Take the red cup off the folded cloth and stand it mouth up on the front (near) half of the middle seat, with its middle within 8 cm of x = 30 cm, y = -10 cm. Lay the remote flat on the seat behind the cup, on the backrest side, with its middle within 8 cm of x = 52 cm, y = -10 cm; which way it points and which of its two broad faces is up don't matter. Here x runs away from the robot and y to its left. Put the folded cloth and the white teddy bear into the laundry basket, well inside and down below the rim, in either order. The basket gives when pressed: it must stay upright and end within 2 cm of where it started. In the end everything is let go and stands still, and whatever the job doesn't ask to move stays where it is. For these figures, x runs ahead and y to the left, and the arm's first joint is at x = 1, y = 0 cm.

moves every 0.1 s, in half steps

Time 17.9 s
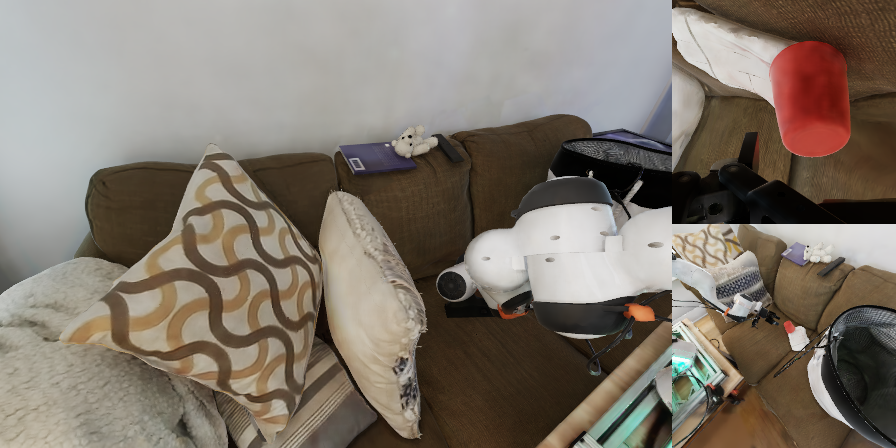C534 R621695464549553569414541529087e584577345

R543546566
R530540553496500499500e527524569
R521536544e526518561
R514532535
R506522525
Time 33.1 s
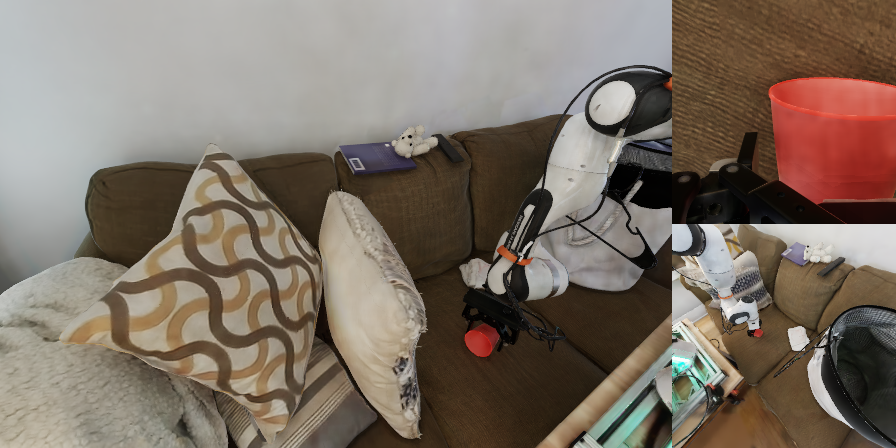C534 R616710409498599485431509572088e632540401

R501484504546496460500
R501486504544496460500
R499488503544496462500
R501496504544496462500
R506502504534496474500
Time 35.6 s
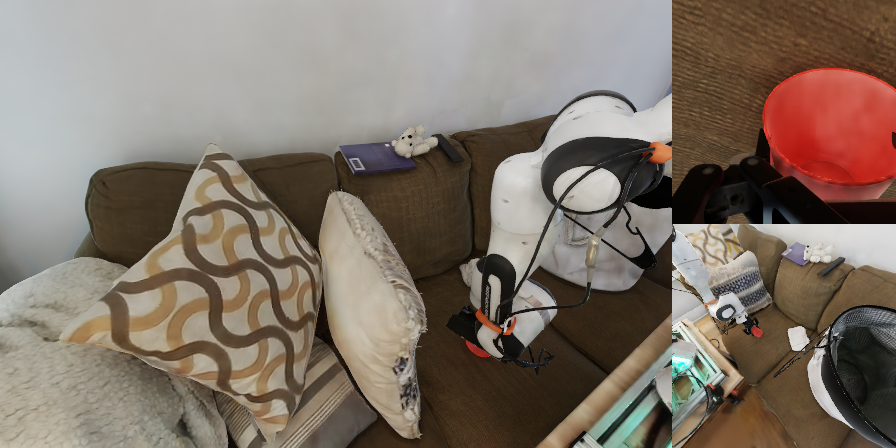C534 R616709410527595517431507572072e591545368

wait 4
R504462499487496506490
R503426497475492514490
R512420492463490521490
R518424486456490527490
R523440480451490529490
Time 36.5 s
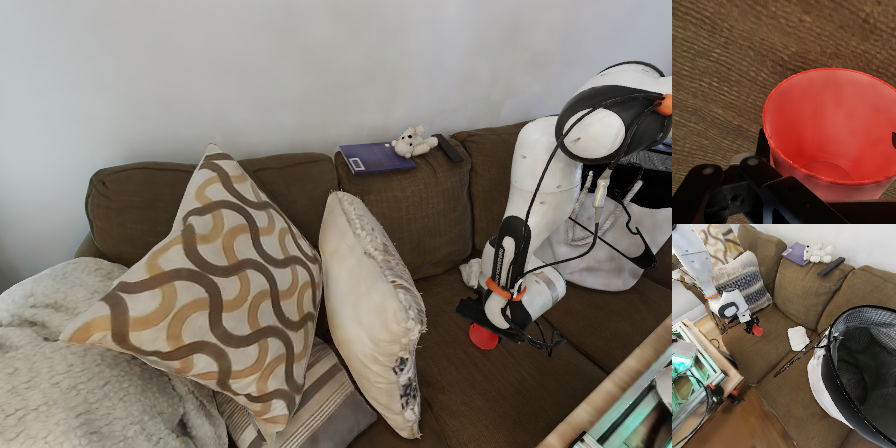C534 R618702412518598505426510567072e605535382

R525458473450488527490
R524470469450486527490
R518476465452486526490
R513480464452484526490
R509484470452484526490
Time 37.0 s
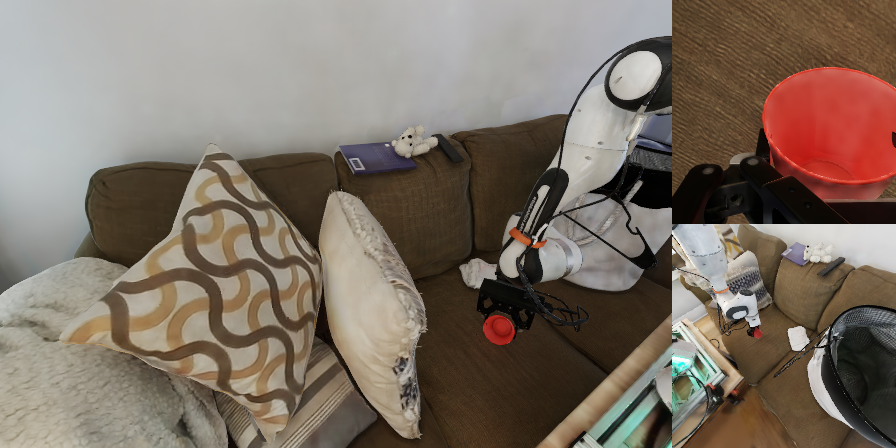C534 R624699410502598479420514559072e636527400

R509486476452484526490
R508488479452484528490
R508490479452484528490
R505496477452484528490
R503502476451484529490
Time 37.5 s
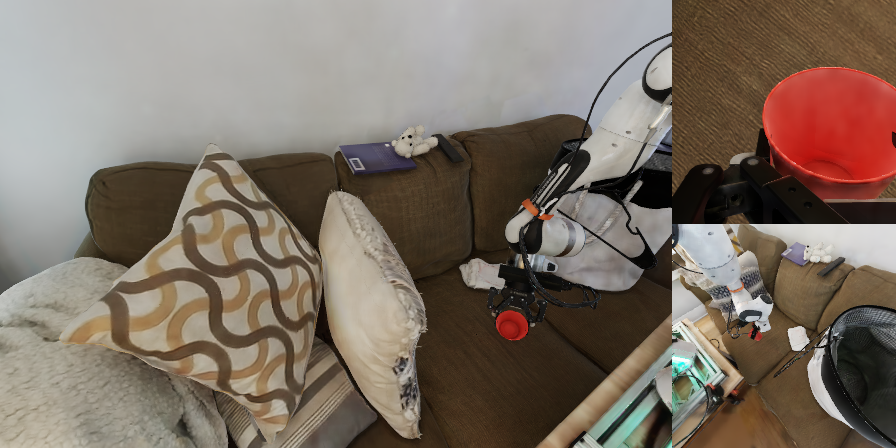C534 R630695408490588453413515547072e658528404

R501506477451486529490
R499508479451486529490
R500508481451486529490
R501506483451486531490
R499506484451486531490
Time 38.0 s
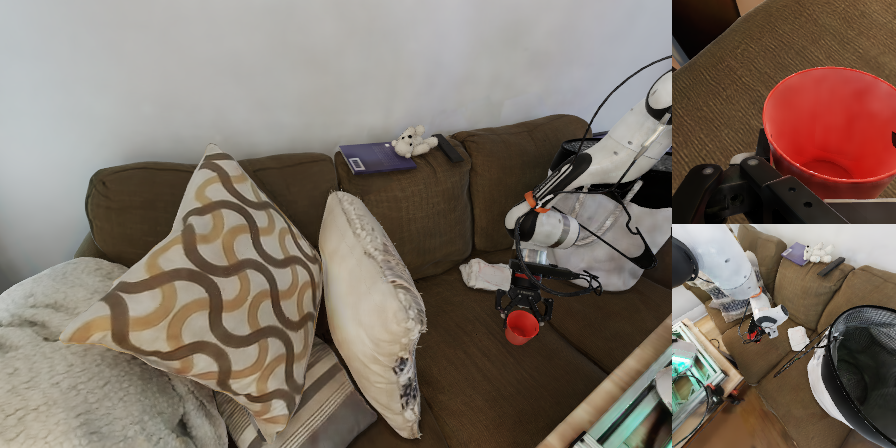C534 R636693405481567428407511534072e669540408

R499504485451486531490
R499504485451486531490
R496520489456486527490
R491534490463490523490
R485540492471492516490
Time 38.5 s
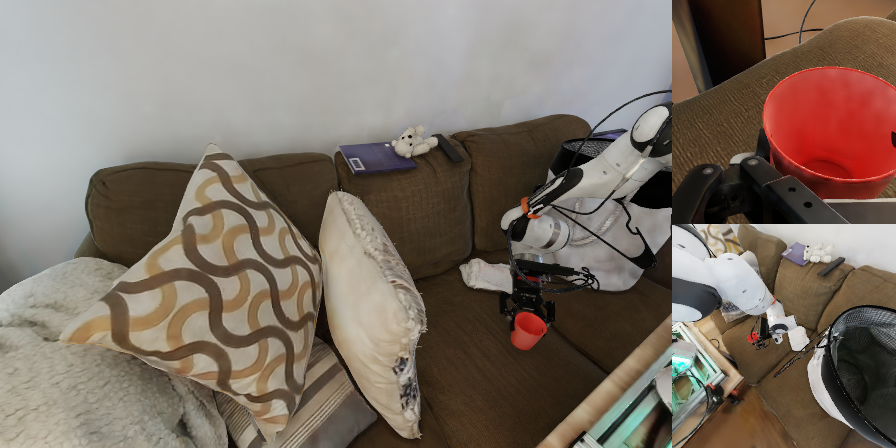C534 R640694403479545413403504526072e673556409

R480540492480494511490
R479534494485496507490
R477526495489496506490
R477520495490496503490
R479518494490494503490
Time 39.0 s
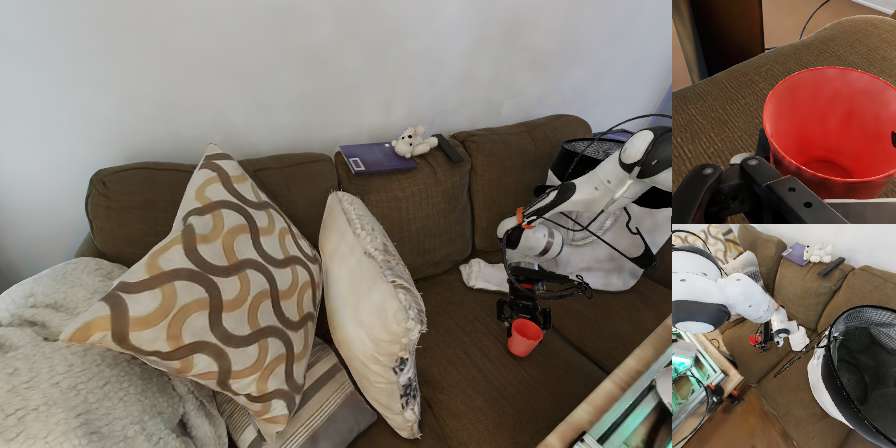C534 R640700403477540411403502526072e673567409

R479516492492494502490
R478512490492494502490
R479506488492496502490e466526500
R479506488492496502490e466522500
R479506488494496502490
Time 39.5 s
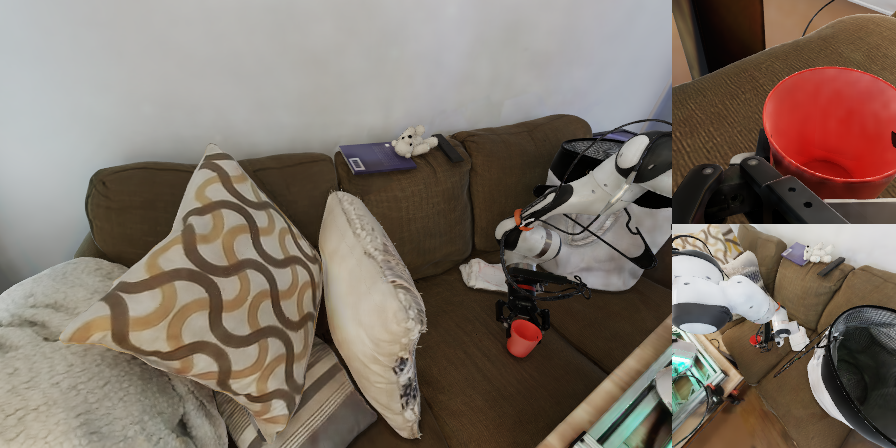C534 R640701404478539411403502525072e672569408

R479506488494496502490
R479506488494498502490
R480506490494498502490
R485506492
R491506497
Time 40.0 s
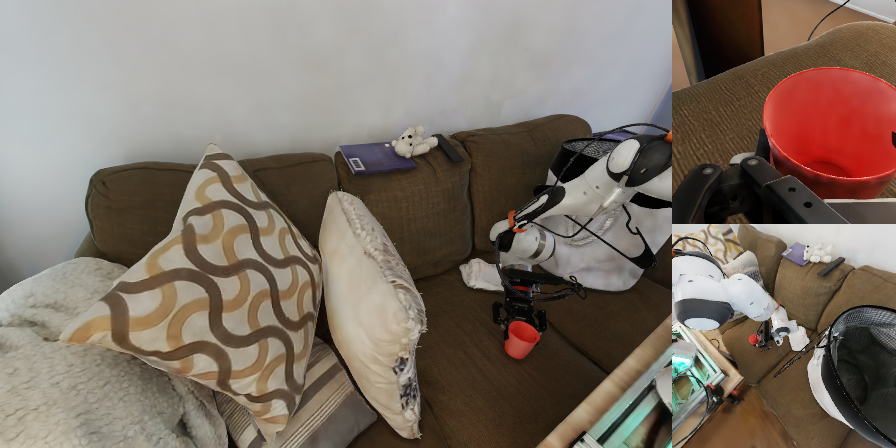C534 R638701402480537409403502523072e668571409

R496506499
R501506502
R501506502
R501506502
R500506500
R500506500
R500506500
R500506500
R500506500
R500506500
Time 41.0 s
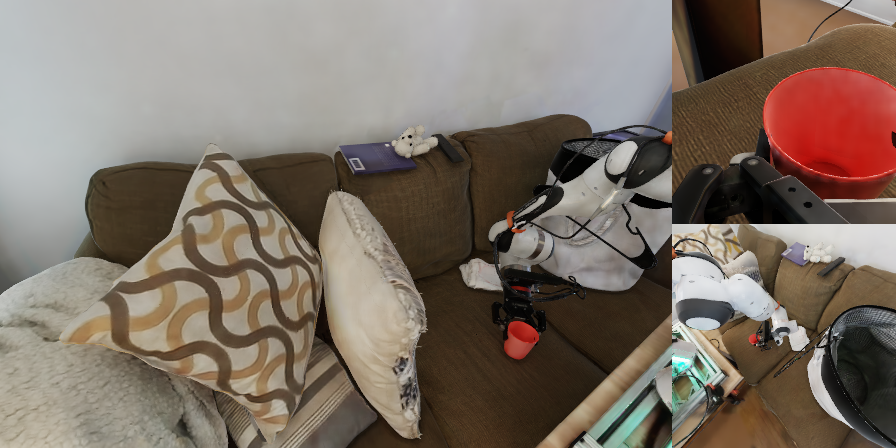C534 R637701402480536409403502523072e668572409

R500506500502502499516
R500506500502502499516
R500506500502502499516
R501504502502502499510
R501496504
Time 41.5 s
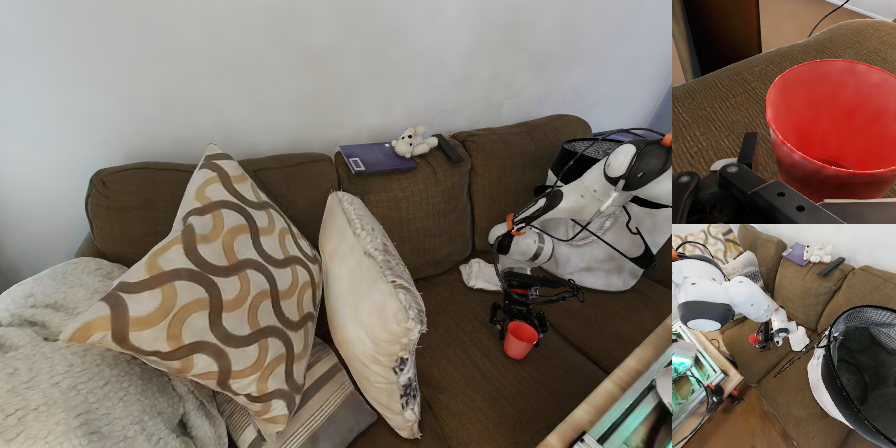C534 R637703402479536409403502523087e668573408

R502490506
R502490506
R499488504
R499488503
R498490501
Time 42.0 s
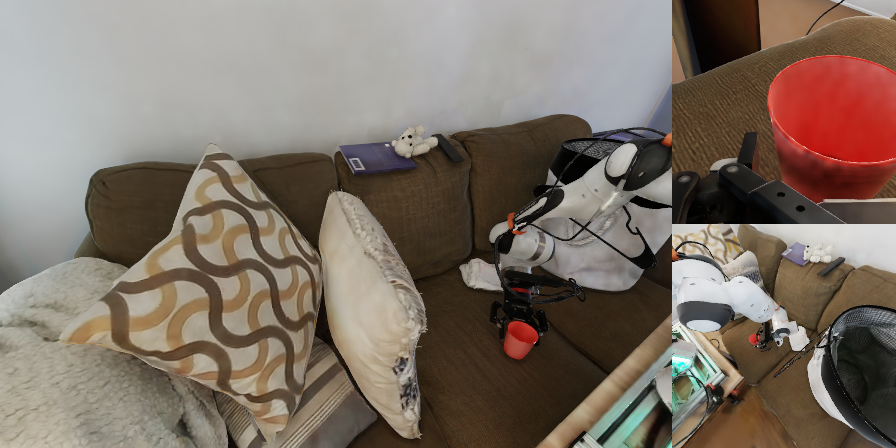C534 R637703403478537410403501524087e668572408

R499490498
R500492494
R507464527
R514436563497498499500
R517406591506494498500
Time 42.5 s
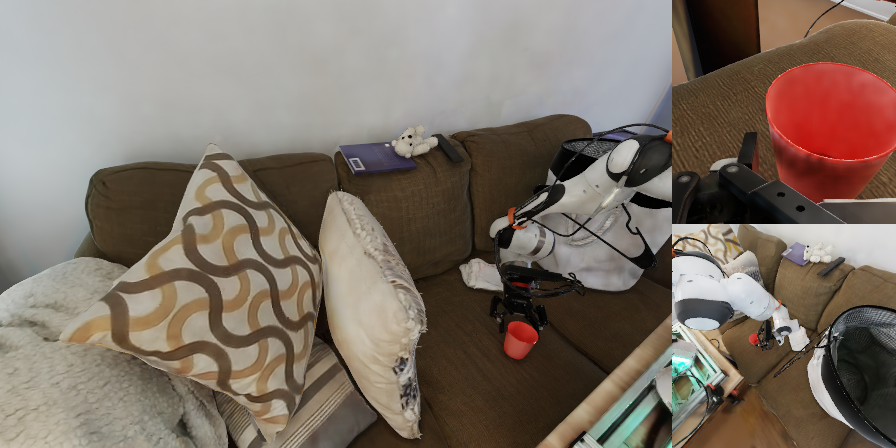C534 R638699407479538410403501523087e668569409

R517388610514492498500
R511382604528490497500
R508382588539486496500
R506386570544484494500
R506390557549482495500
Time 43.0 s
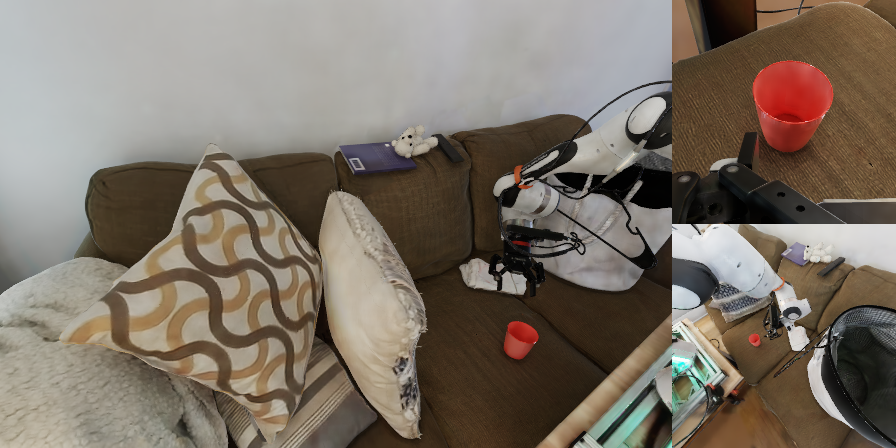C534 R638679429483556419402497519087e668548409

R508392550551482494500
R509392547551482496500e483324447
R510392549551480496500e481332437
R510392551553480495500
R509392554553480493500
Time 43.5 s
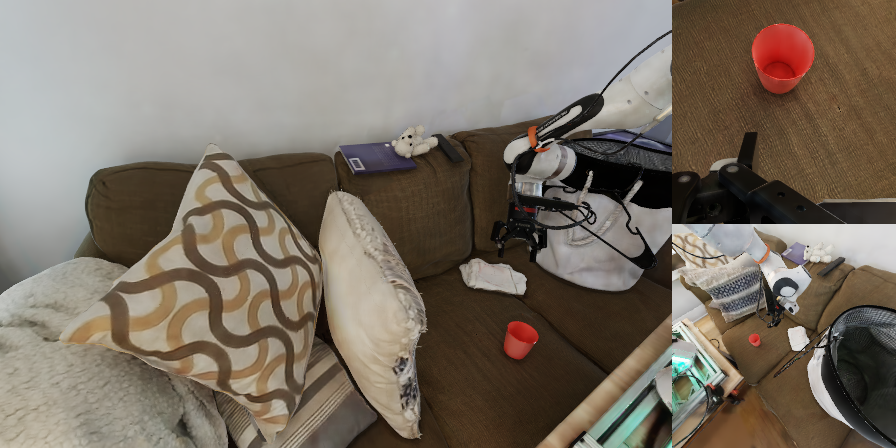C534 R637660442490580441401495510087e666520401

R505392555553480493500
R505392559553480495500
R502394563555480495500
R498396572555480495500
R496398577553480495500
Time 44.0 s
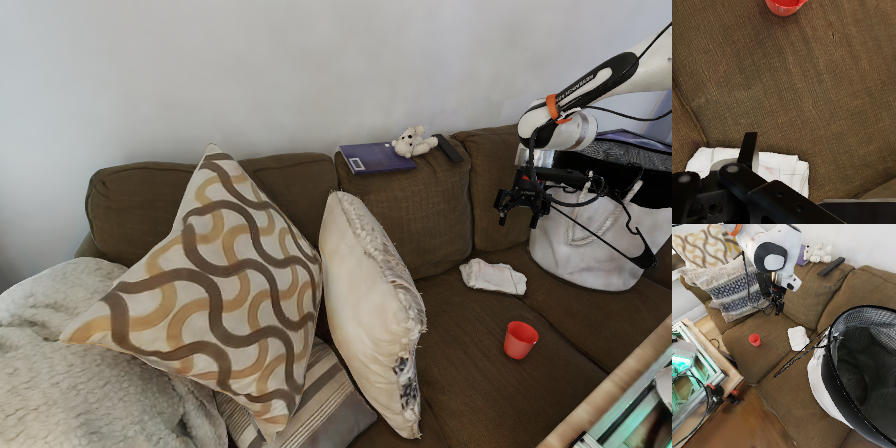C534 R636640457496595471400495500087e663501387

R489400590553478495500
R484402600554478497500
R477408611552478498500
R473412618550480498500
R473428612542482499500
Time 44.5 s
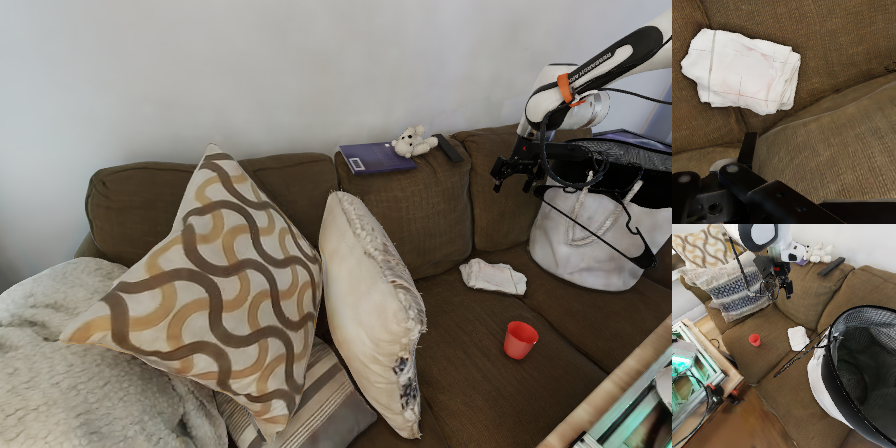C534 R632623476498600503401498489087e661493378

R473442604535484499500
R474452601531484498500
R480468580523488499500
R479472585521488499500
R476474594523488499500
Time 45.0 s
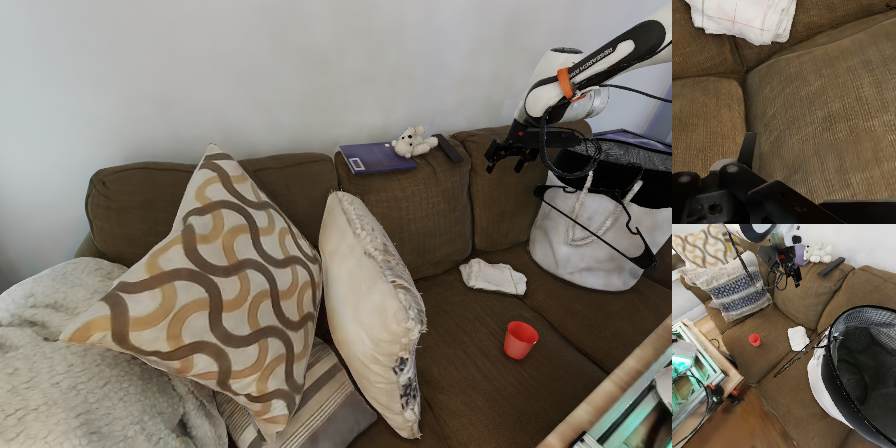C534 R629614488496598519401499484087e660492377

R472472608525486498500
R475484590518488498500
R474486593519488500500
R472486602521488499500
R470480613523488499500e480544549
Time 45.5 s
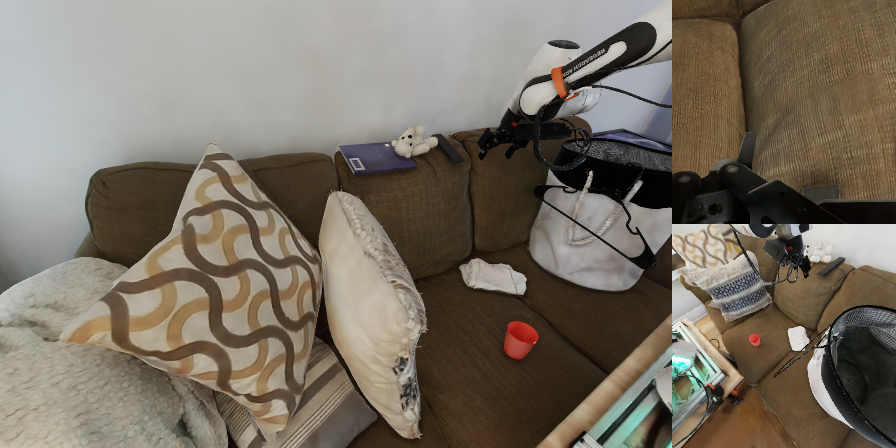C534 R625608501494595531402501479087e659494380

R474488595518490498500
R471488598518488498500
R468486603521488499500
R468482609523488499500
R475488597518488498500
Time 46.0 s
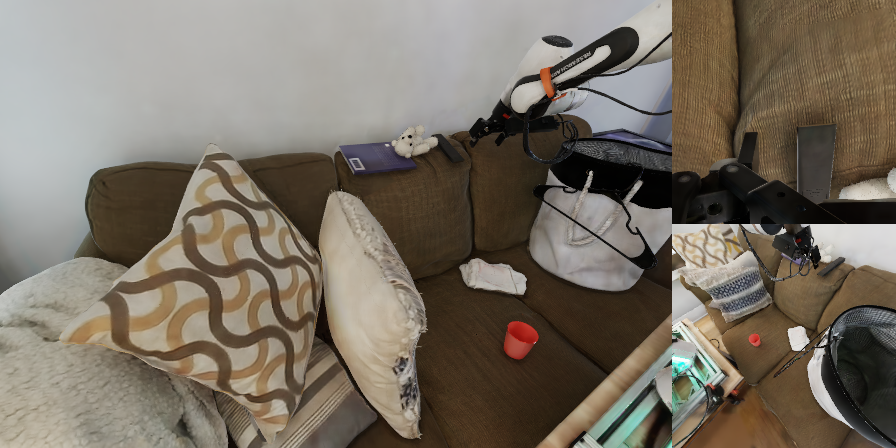C534 R620603514491591542403502476087e657499385

R476492588516490499500
R478494581516490497500
R479494576516490497500
R481496569513490496500
R483498563511492496500
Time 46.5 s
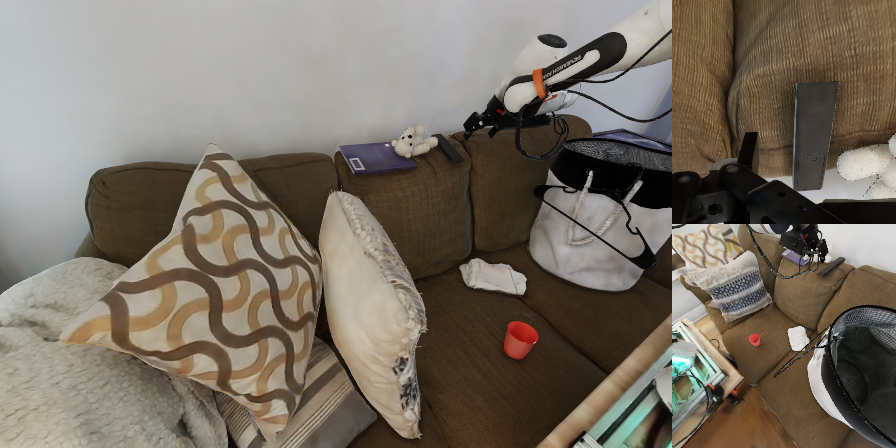C534 R617600525489587548404503473087e657503389

R485498557511492496500
R486500553510492497500
R487500551510494497500
R486502549510494497500
R486502547510494497500
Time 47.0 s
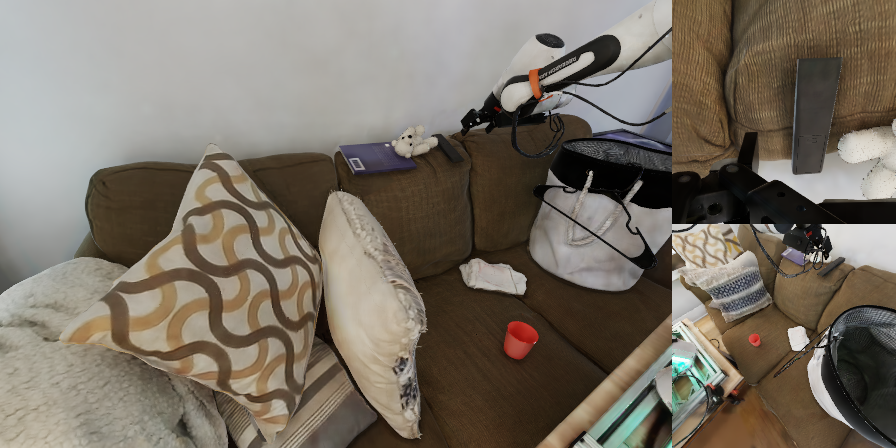C534 R616599529488585551404503472087e656505391

R488504542509494495500
R490506535507494496500
R493506532504494494500
R494506527504494494500
R494506527504494494500
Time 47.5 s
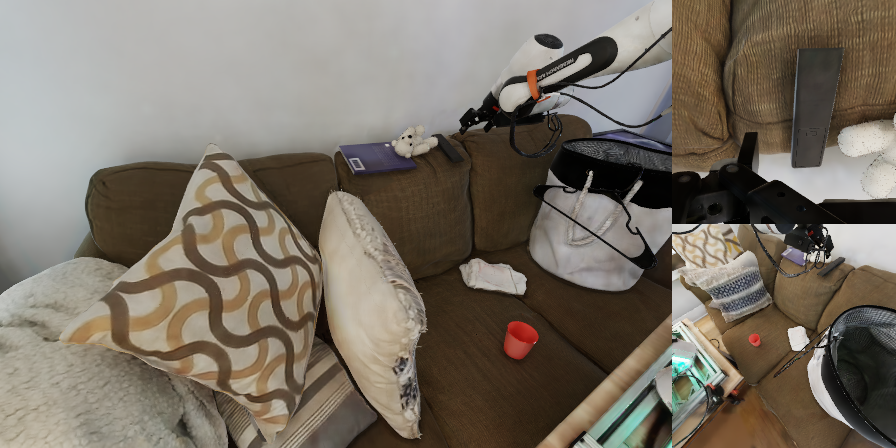C534 R616598531487584553404504471087e656507392

R494508525504496494500
R495506523503496497500
R495504518
R497500511
R500498506
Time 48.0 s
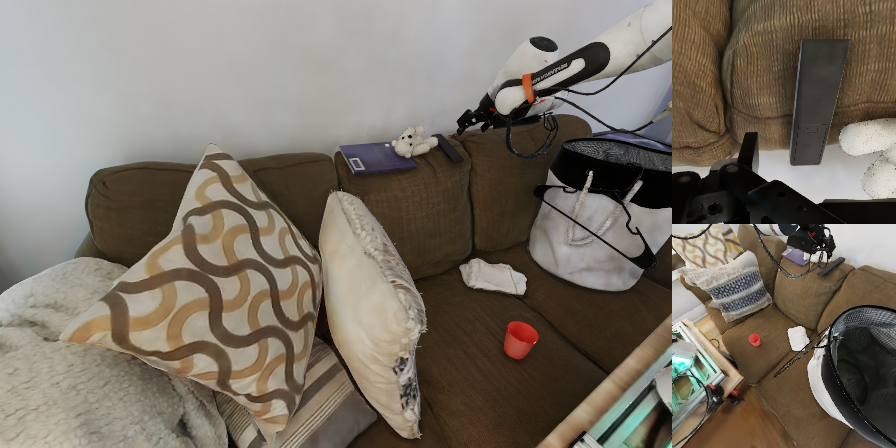C534 R615600534488583554405506469087e655510394

hold
R501498497
R501498496
R502500493
R502500493
R502500493
R502500493
R502500493
R502500493
R494524508499502498486
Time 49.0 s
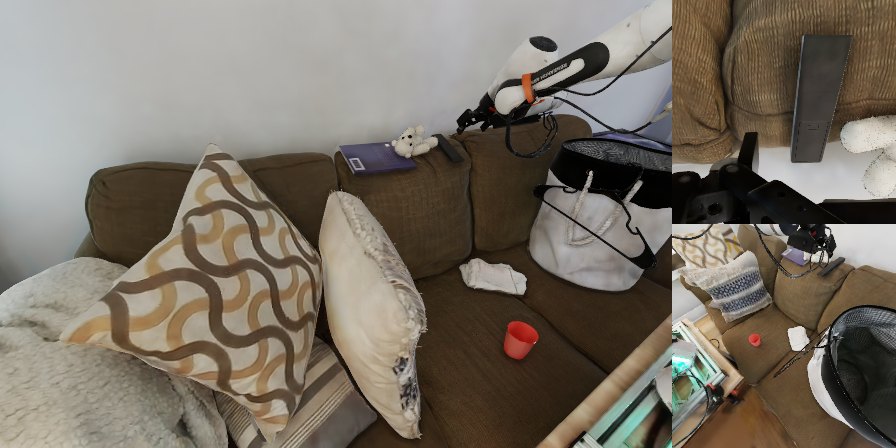C534 R615599535488583554405506469087e655510395

R487550523501504497486
R481564532502504499490
R474578549504506501500
R473578559507506502500
R475572565507506502500
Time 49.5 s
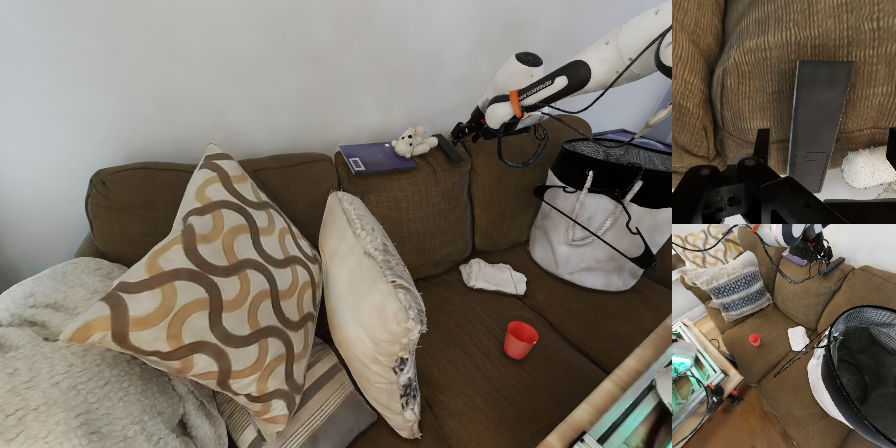C534 R612611537490584553405508470074e651517399

R481550557507506502500
R485540556507506502500
R488532552507504502500
R490528547507504502500
R493528542505504503500
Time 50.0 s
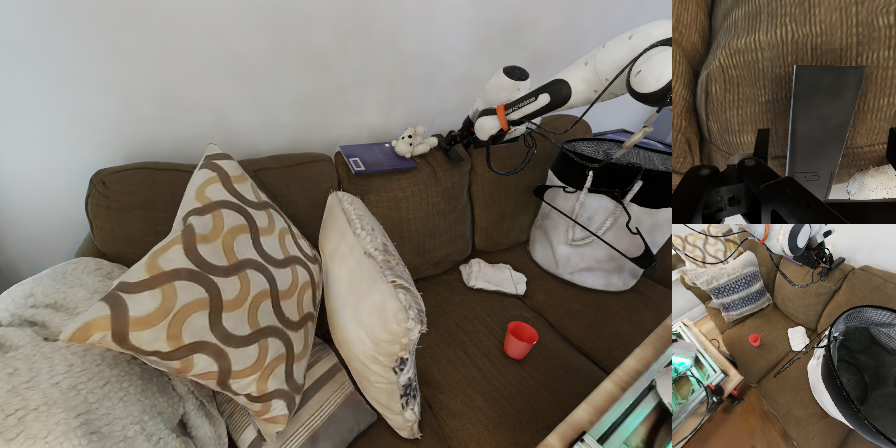C534 R610618543491583555405508471074e649527403

R493526538505504503500
R494524533
R493522532
R495520529
R495520529
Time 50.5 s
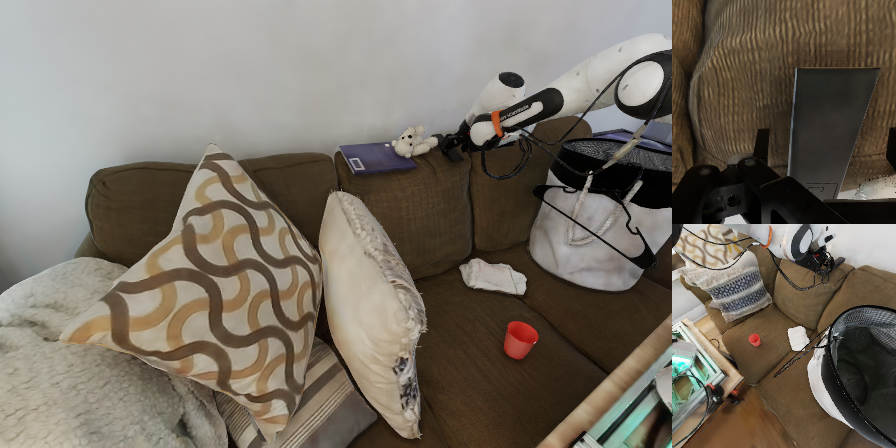C534 R609622546490583556405508471074e648533405

R496516527
R497512522
R499508517
R500506513
R499506511
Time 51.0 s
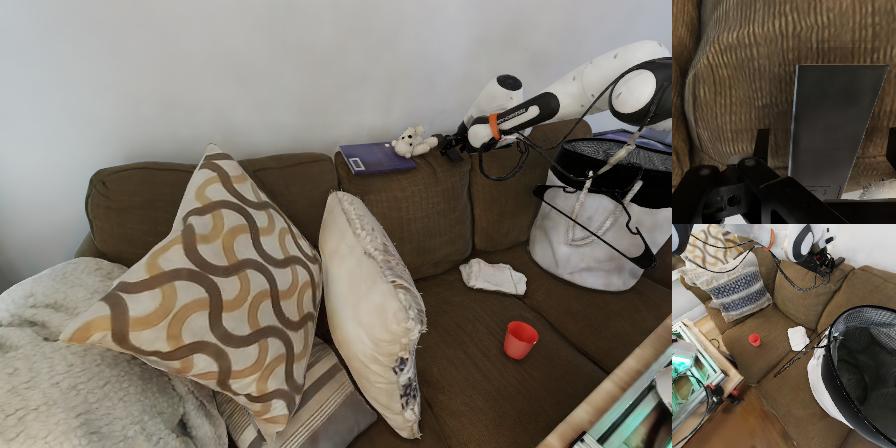C534 R609623548490582556404508472074e648536406

R501506508
R500504506
R501502504
hold
hold
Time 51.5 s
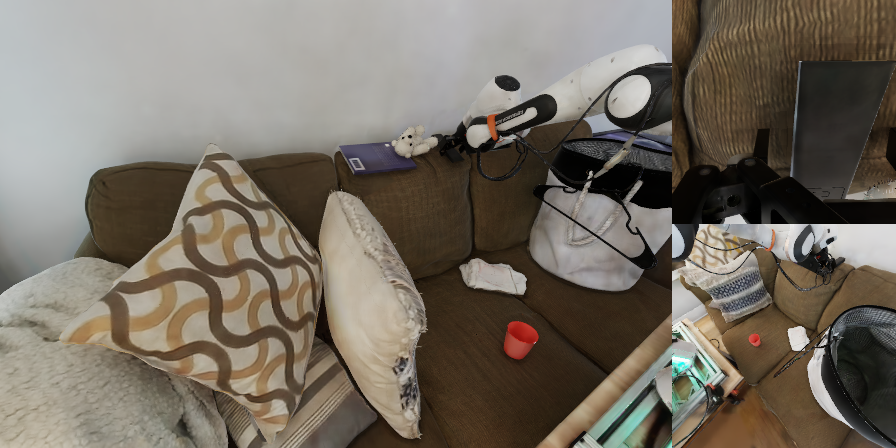C534 R609624549491582557404508472074e647538407

hold
hold
hold
R499500498497500499460
R499500498497500499460
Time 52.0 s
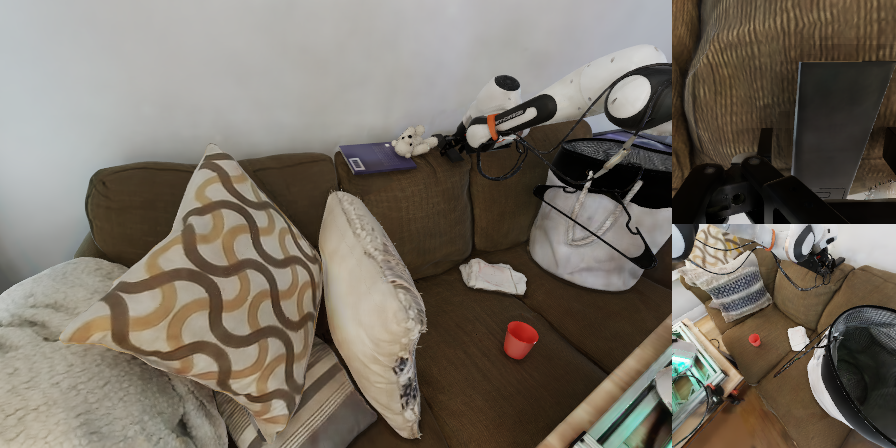C534 R609624549491582556404508473066e647538407

R499500498500500500460
R500498500500500500460
R500500500500500500460
R502500499500500500460
R502500499500500500460
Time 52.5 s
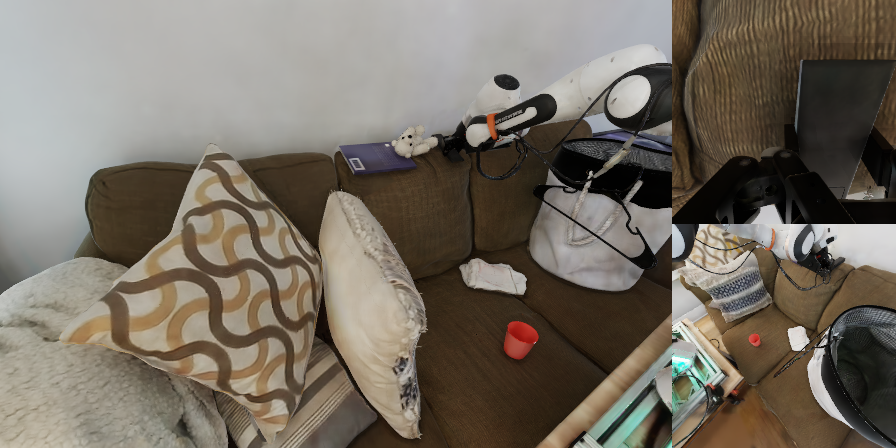C534 R609624549491582556404508473043e647538406

R502500499500500500460
R502500499
R502500499
R502500499
hold
R520488498
R539478498
R549454476
R551430452
R542408415
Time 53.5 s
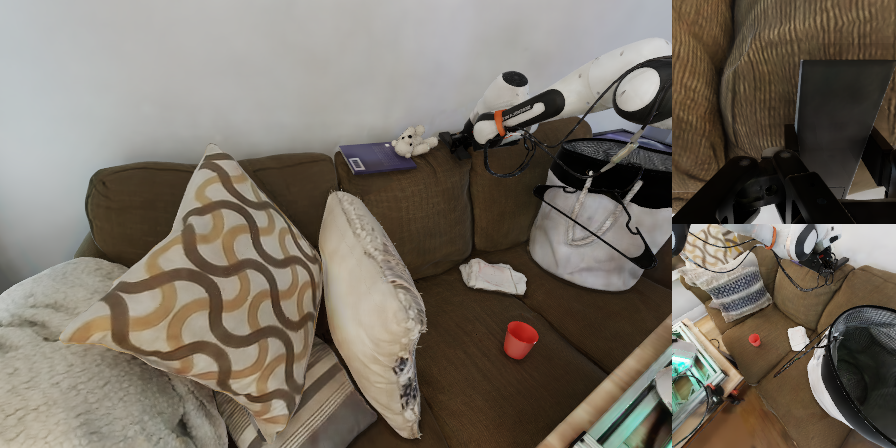C534 R615621550493582556404509475043e650535406

R532396384
R524396360
R515424377
R516428369
R509452398
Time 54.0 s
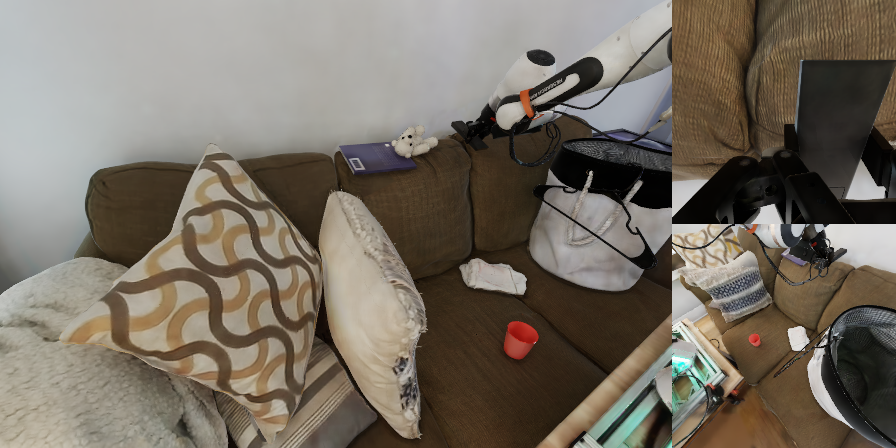C534 R620606536493582556404509474043e653512396

R505468425
R500480449
R496486468
R494488477503498503490
R494486483504498505490
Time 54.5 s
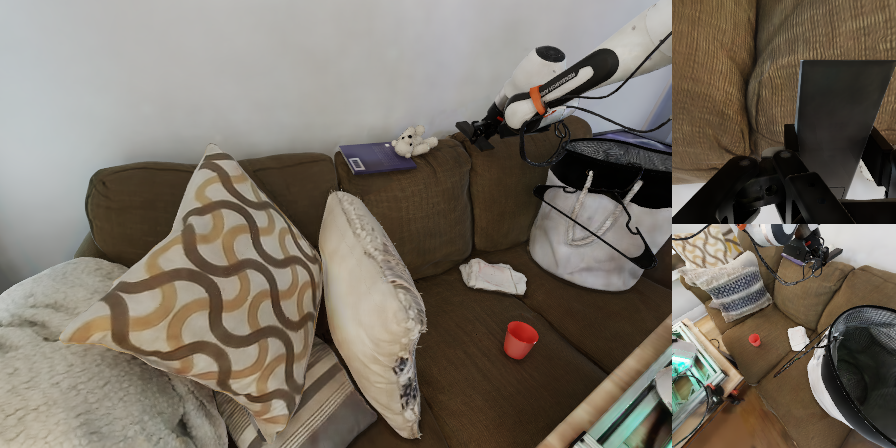C534 R621603528492583555404509474043e654505391

R495488485
R496490489
R498494494
R497498499
hold
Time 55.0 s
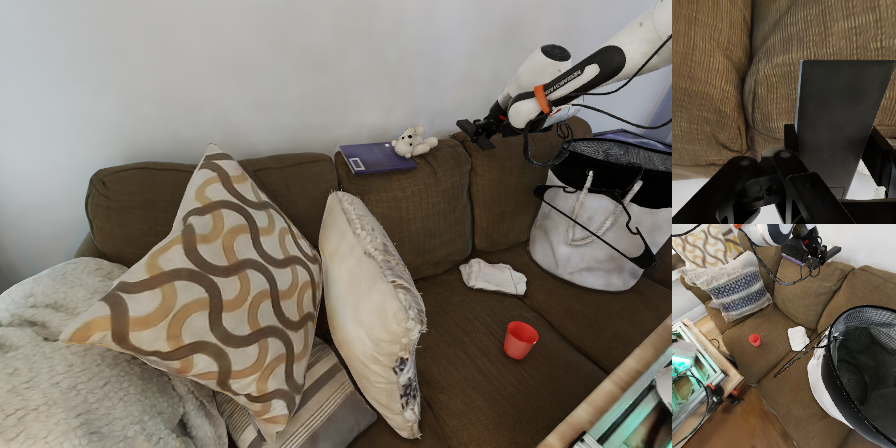C534 R621602526491582556404508473043e655503389

R499502503
R499502504
R499502504
R499502504
R499502504
R499502504
R499502504
R499502504
R498512475492506501490
R499522446482514502490
R499528425475518502490
R499532406469522502490
R499528393467526502490
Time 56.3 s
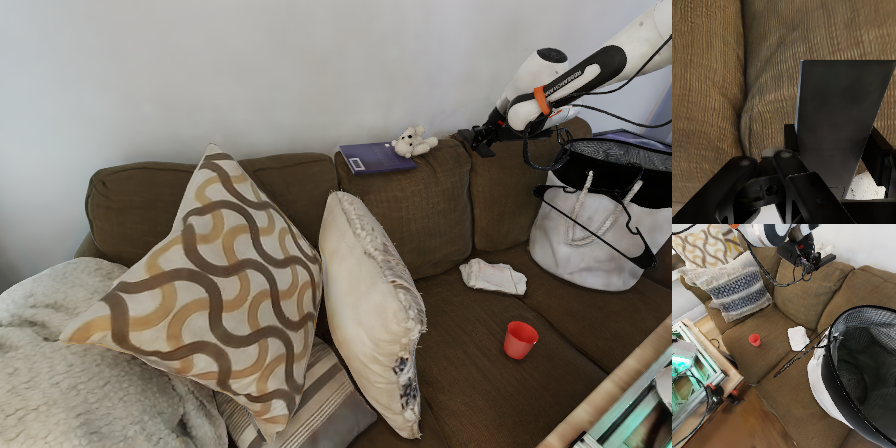C534 R620607519493587549402503480043e655502388

R501528388467528502490
R501532386469528502490
R501536386473530500490
R501540386472530499490
R504530410479524499490
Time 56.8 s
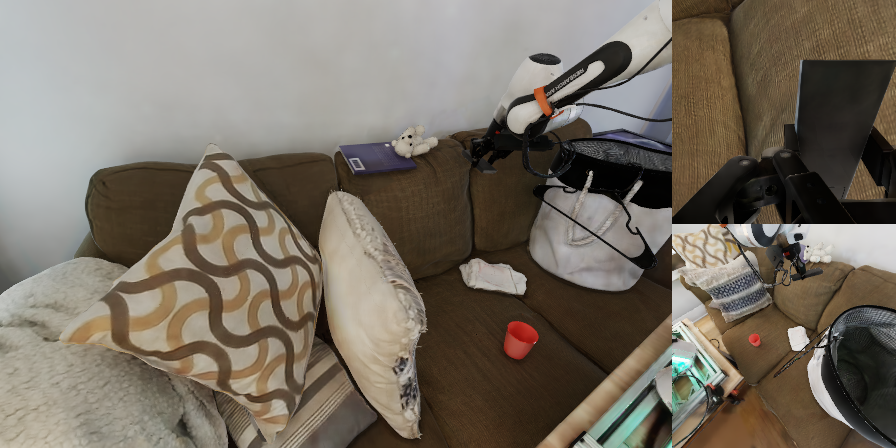C534 R619615502497594535400499495043e652498384

R506532414482524497490
R506536414482526497490
R505544406482530497490
R504532423486524496490
R502536423488524496490
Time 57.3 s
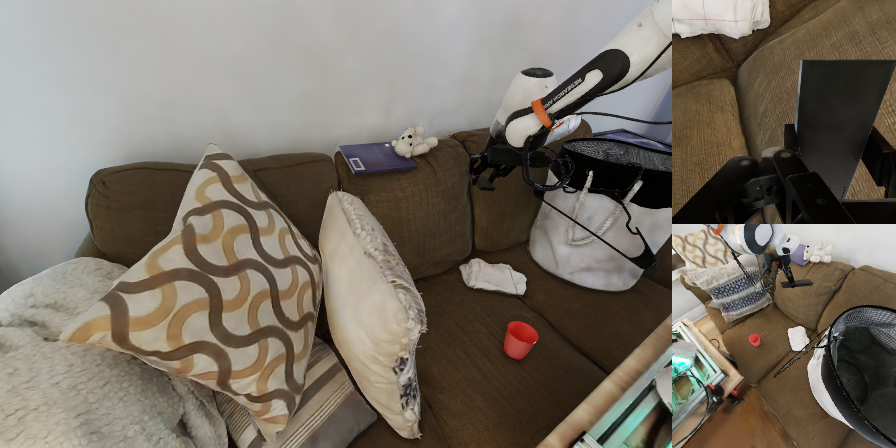C534 R617625490501596527400499508043e649497382

R503538425490526495490
R501548420491530492490
R502536436494524494490
R499542439496524493490
R498548442500524494490
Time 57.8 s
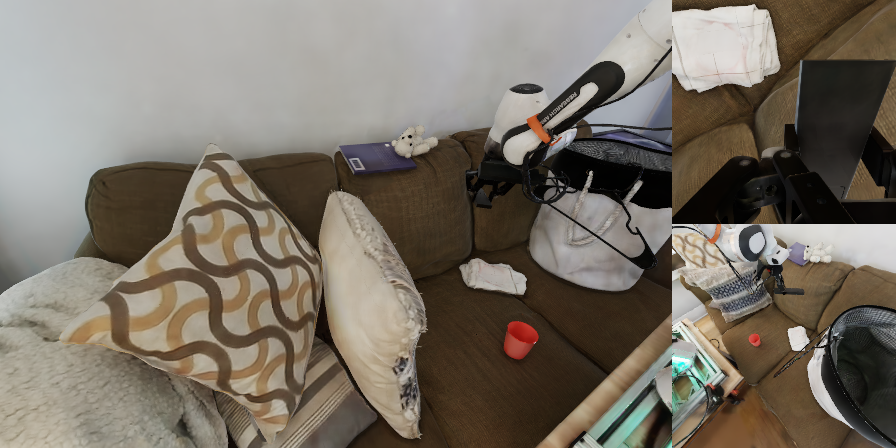C534 R615634478506597522403501523043e645497381

R497560440501526491490
R497552453502520493490
R494558456502522493490
R493562458504524492490
R493572454506526492490
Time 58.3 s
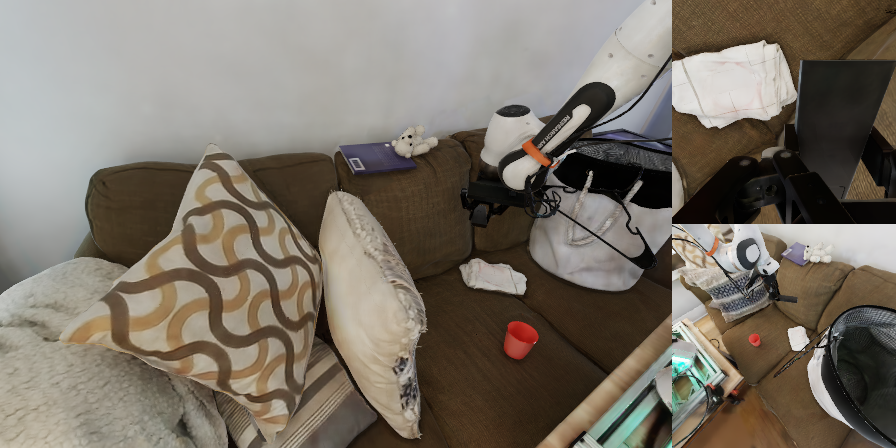C534 R613644468513597521407505537043e638499381

R495558464506520492490
R493562465506522492490
R493564465508524491490
R493572460508526491490
R496558468506520492490
